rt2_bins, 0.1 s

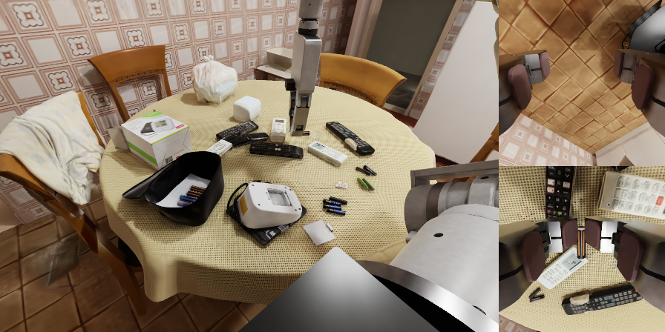R 478 -556 57, -2 1 -100, 77 -64 -2, 17. L 439 433 -68, -8 -3 -100, -67 -74 7, 102. Base. Head -38 39. Camera 44 -36 451, 62 -48 -63, -61 -79 0

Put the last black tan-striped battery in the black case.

0 128 132 130 128 128 126 212 128 128 128 128 128 128 0 128 128 128 128 128
